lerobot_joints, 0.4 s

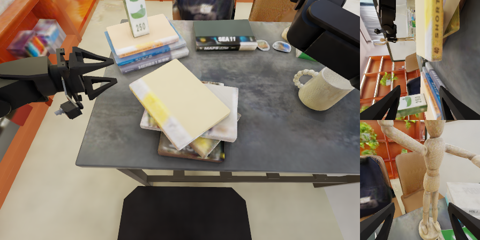R joints -59 37 64 -90 -48 -73 24, 737 -333 196, 88 -46 -9, -46 -89 0, 79. L joints 37 -70 -61 110 -29 4 27, 495 196 103, 40 -89 -21, -8 19 -98, 56. Torso joints 140. Base. Camera 216 26 387, 47 0 -88, 1 -100 0
{"right_j1.pos": -59.4, "right_j2.pos": 37.2, "right_j3.pos": 64.5, "right_j4.pos": -90.5, "right_j5.pos": -47.6, "right_j6.pos": -73.2, "right_j7.pos": 24.4, "right_grip.pos": 79, "left_j1.pos": 37.1, "left_j2.pos": -69.8, "left_j3.pos": -61.2, "left_j4.pos": 109.8, "left_j5.pos": -28.9, "left_j6.pos": 3.8, "left_j7.pos": 26.6, "left_grip.pos": 56, "t1.pos": 140.0, "forward.pos": 0.0, "left.pos": 0.0, "turn_left.pos": 0.0}

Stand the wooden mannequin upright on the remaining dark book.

{"right_j1.pos": -59.1, "right_j2.pos": 37.2, "right_j3.pos": 63.2, "right_j4.pos": -89.3, "right_j5.pos": -46.7, "right_j6.pos": -73.1, "right_j7.pos": 25.0, "right_grip.pos": 80, "left_j1.pos": 37.1, "left_j2.pos": -69.8, "left_j3.pos": -61.2, "left_j4.pos": 109.8, "left_j5.pos": -28.9, "left_j6.pos": 3.8, "left_j7.pos": 26.6, "left_grip.pos": 55, "t1.pos": 140.0, "forward.pos": 0.0, "left.pos": 0.0, "turn_left.pos": 0.0}
